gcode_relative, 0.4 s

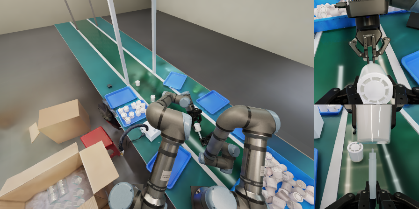R 450 -314 98, 59 39 -71, 56 -83 0, 14. L 517 -270 180, -59 -40 -70, -51 86 -6, 56. Camera -45 71 1126, 65 1 -76, 3 -100 1

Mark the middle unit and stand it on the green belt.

T1 G91 G1 X0.0 Y0.0 Z0.0 A0.0 B0.0 C0.0 S0.3
T2 G91 G1 X-4.2 Y-2.7 Z-4.5 A0.0 B0.0 C0.0 S16.3
